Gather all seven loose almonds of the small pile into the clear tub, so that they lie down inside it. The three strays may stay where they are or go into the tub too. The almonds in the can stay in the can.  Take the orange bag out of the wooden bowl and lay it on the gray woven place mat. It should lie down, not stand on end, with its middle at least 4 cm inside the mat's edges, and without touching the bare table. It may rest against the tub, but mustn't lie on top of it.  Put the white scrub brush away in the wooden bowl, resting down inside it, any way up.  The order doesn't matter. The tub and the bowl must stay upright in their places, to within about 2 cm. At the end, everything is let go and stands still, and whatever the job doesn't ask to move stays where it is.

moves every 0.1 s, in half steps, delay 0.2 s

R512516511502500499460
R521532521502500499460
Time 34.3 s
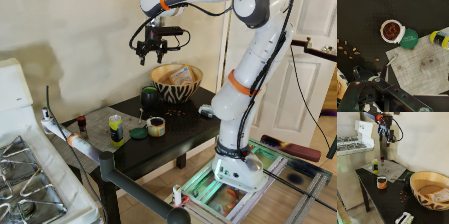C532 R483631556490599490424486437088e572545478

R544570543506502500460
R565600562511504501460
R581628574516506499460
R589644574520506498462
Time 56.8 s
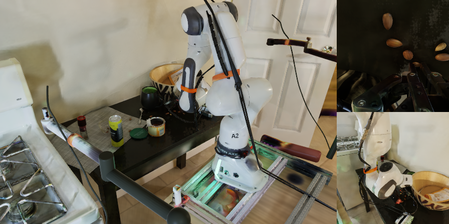C532 R502715605466584542423500437013e541573538

R501502496
R501502496
R501502496
R501502496
R503486482
R505472469
R490448432492500494490
R473424397486500489490
R443402373475500478490
R427388367469502474490
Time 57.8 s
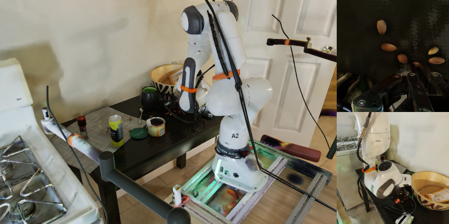C532 R501714599468587538423499436013e542568533

R444396398474504476490
R453402420478504475490
R482428447483506478490
R460434435472506471490
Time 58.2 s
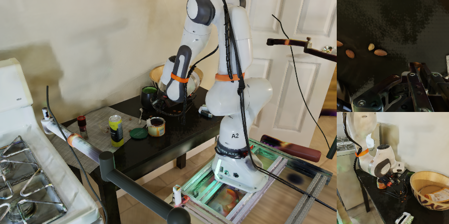C532 R487703580478595523424498435013e545556519

R422436427468502470490
R381430423466500469490
R351436434477500478490
R336448449486502488491
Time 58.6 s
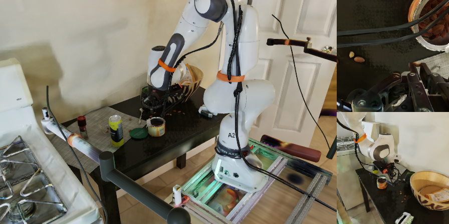C532 R478696566494600506423499436009e547552511

R326476463494506495500e430540538
R321500474498506499500e416556554
R500500500500500500500
R500500500500500500500
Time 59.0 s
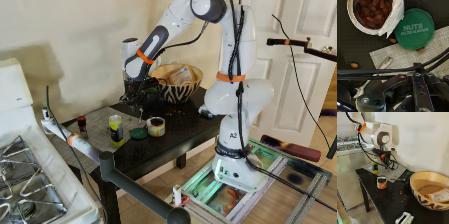C532 R454689554499600499424499435001e541553510

R535494519
R521484521
R510480518507502502500
R509480516507502502500
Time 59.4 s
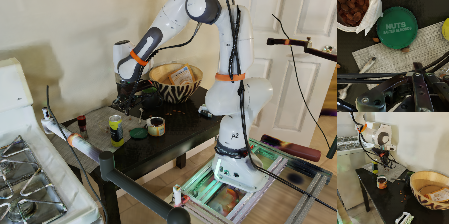C532 R453692552500600496425497434001e538555512

R509480516507502502500
R523488529503492497500
R540496542500480494500
R557512550495462483500
R567526555491450476500
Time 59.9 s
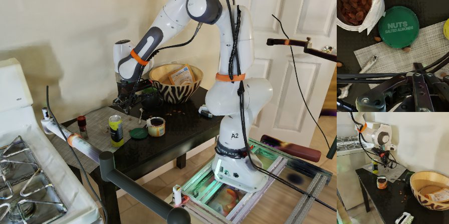C532 R454691554500600497427498431001e539555512

R565538556488442472500
R556548554488440472500
R547564546489452478500
R541574538493466485500
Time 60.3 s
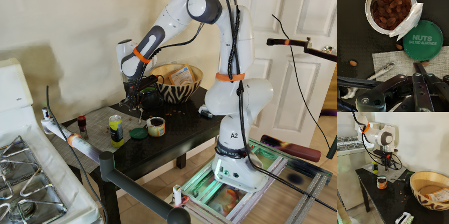C532 R466694558514599493448501415001e539557515

R528572529497482490500
R518564524500490494500
R505552524501494498500
R497544524
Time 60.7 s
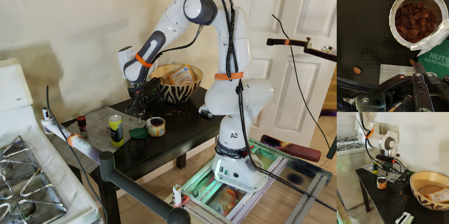C532 R473703560521597491459500409001e538560521

R495536525504498501500
R493532525507498502500
R491526526507498502500
R490520524507498502500
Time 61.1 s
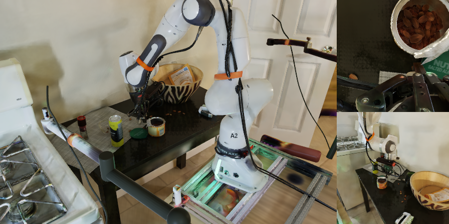C532 R474707559522597490460500408001e537562524

R490516524506500500500
R492514523506500500500
R492514523506500500500
R490514524506500500500
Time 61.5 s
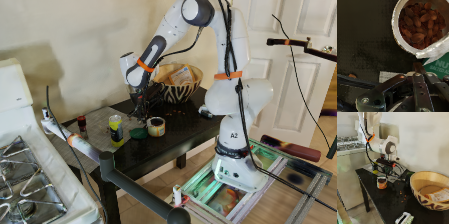C532 R474708560521597490460499408001e537563525

R491512519
R489510514
R492506507
R494502502
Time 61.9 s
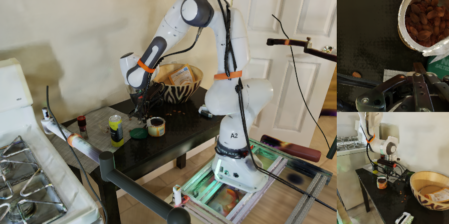C532 R473709562521597493461502408001e536564526

hold
hold
R504496499
R504496499
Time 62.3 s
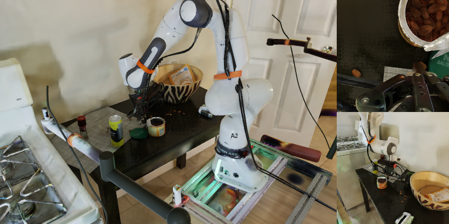C532 R472710562521597493460502408001e536565526

R504496499
R504496499
R504496499
R504496499
R504496499
R504496499
R504496499
R504496499
R504498499
R504498499
R505500496
R505500496
R503502491498498499500
R500506487
R499510484495498497500
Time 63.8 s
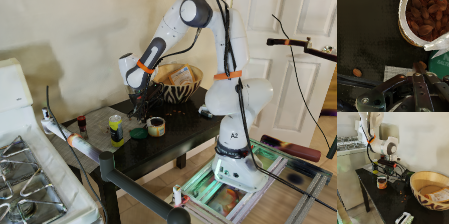C532 R472710562521597493460502408001e536565526

R496512480493496498500
R494516481493496498500
R495520483493498498500
R493518485496498499500
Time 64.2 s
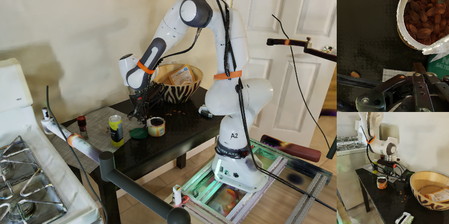C532 R473710561522597492461502408001e536565526

R493516490
R491512492
R490512495
R490510495
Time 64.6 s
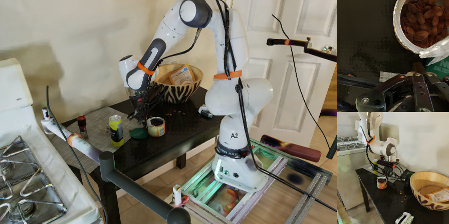C532 R473711560522597492461501408001e535565526

R490510495
R491510497
R491508498
R492506502
R491502505
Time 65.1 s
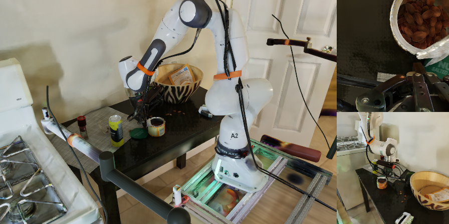C532 R473712559523597491462500408001e535565527

R493500506
R495500504
hold
hold
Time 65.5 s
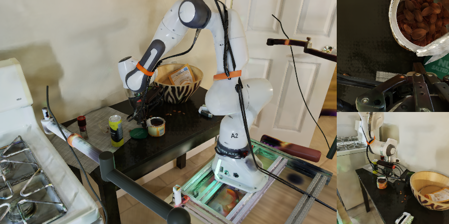C532 R472713559522597491461500408001e534566527

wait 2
R500502500
R500504500
R501506502
R501508502
R499510504
R499510504
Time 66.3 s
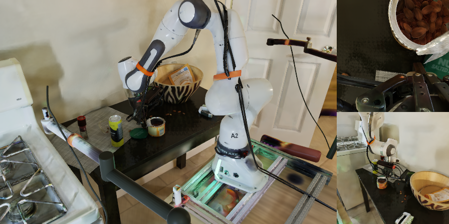C532 R472713559522597490461500408001e534567528

R499508504
R499506504
R499504504
R500504506
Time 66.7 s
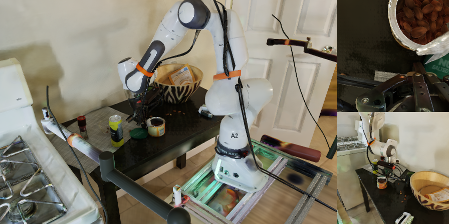C532 R472714559523597490462499408001e534567528

R501502504
R501502504
hold
hold
hold
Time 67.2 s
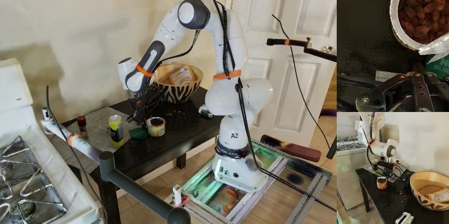C532 R472714560523597491462500408001e534567529

hold
hold
hold
R502502499
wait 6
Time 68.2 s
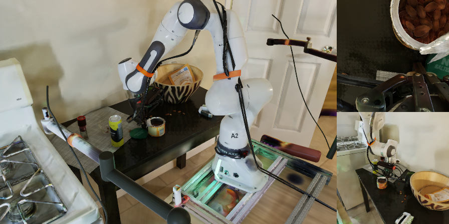C532 R472715560522597491462500408001e534567529

hold
R501508498
R503508497
R503508497
R503508497
R505508503
R508508506
R512508511498502499500
R517506516498504499500
R518504520498510499500
R521502523498514501500
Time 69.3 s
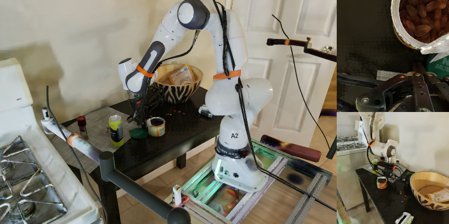C532 R472715560522597491461501408001e534568529

R521500521498518501500
R515500516498520501500
R511500509497522503500
R508498506497522503500
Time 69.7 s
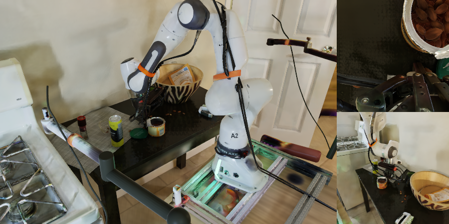C532 R475716564523597491456502410001e534568529

R508502506497524503500
R512506505497524503500
R512504507497524503500
R513498509495524504500
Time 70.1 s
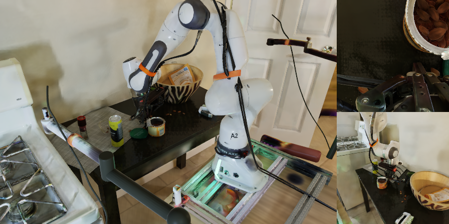C532 R476716565521597490447503415001e535568530

R516496510495526504500
R516492512495528504500e515492500
R519492515495530506500
R517486516497528505500
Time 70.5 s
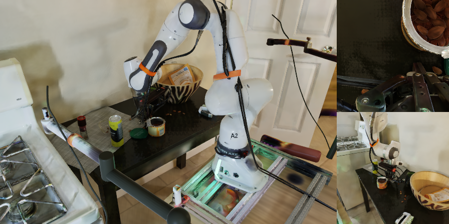C532 R476716566520597488440502420001e535568530

R516490512497528505500e516490497
R519490513497530505500
R519494509497526503500
R518496503497526503500e512492498
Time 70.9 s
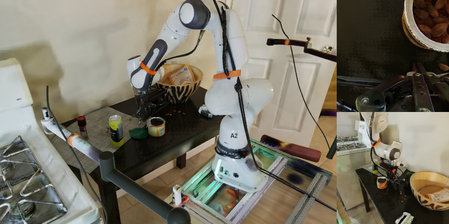C532 R478716569517598486431502427001e536568530

R520496504497528503500
R523496506497526505500
R523494506497524503500
R523488508497522503500e517486493
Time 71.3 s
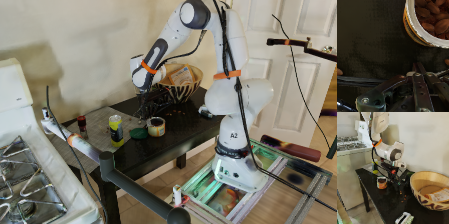C532 R479716570515598485424502435001e537568531

R528488510497524503500e519488494
R531490514497524503500
R525490507497514503500
R516490497497510503500
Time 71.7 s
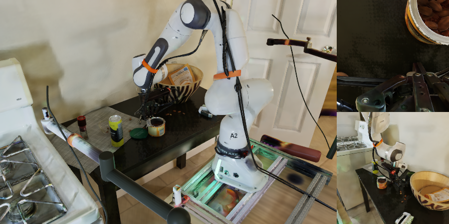C532 R481716572514598484420502440001e538567531

R509494489497506503500
R506496486497506503500
R500500500500500500500
hold
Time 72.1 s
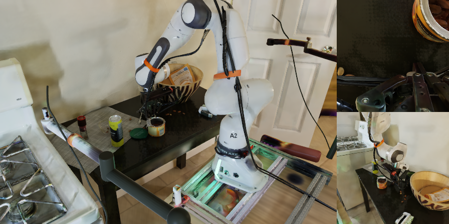C532 R482716574514598484419502442001e539567531

hold
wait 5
R498480499500494500520
R495460497500486500520
R486448489498470499517
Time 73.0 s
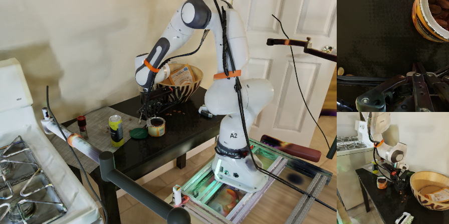C532 R482716574514598485419502442004e539567531

R482438480497456497508
R477440471496448495500
R474446468496444495500
R473460464496444495500
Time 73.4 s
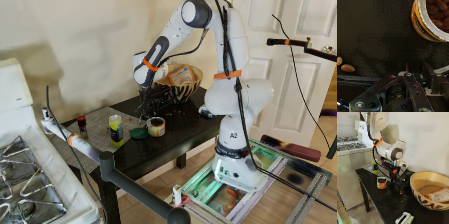C532 R479711572515598487428502430021e538566529

R474470462496446493500
R480486460496458493500
R482496462494468495500
R492506473494480495500
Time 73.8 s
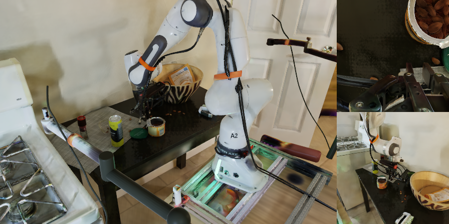C532 R474709567519598492448503415021e537564526

R503514482494488495500
R510518491494492495500
R509516495497494497500
R506508498
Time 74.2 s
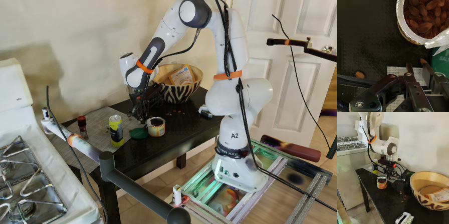C532 R472711563521598492454503411021e535565526

hold
R501496502
R499496504
R499494502
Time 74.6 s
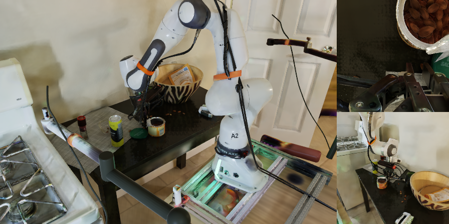C532 R473712563522597492455503411021e534566527

R499494502
R499496502
R499496502
R501496502
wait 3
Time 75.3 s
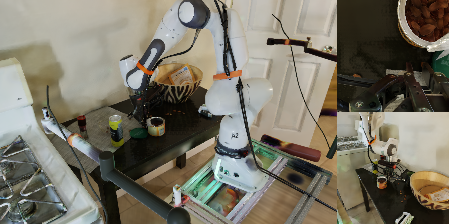C532 R473712563521597492456502410021e534566527

R504498499
R504498499
R504498499
R504498499
R504498499
R504498499
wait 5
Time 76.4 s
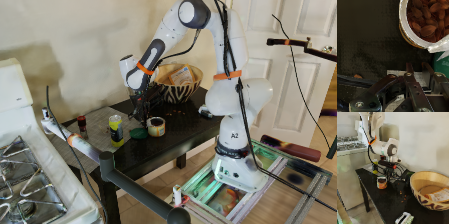C532 R473712563522597492455503410021e535566527

hold
R500502494498502501500
R502504491497504503500
R503508489495504504500
R502510487495504504500
R500514487495504504500
R498516486
R494514487
R493514490
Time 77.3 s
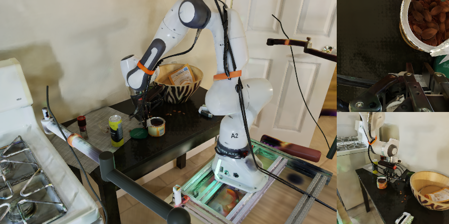C532 R474712563522597491454502411021e535566527

R493512490
R491512490
R491512490
R491512492
R493510496
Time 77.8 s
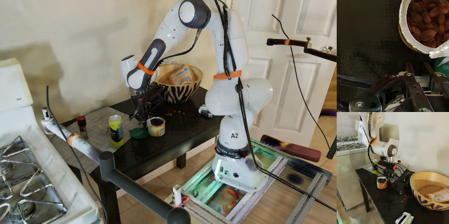C532 R474713562522597490454501411021e535566528

R495508497
R498504501
hold
hold
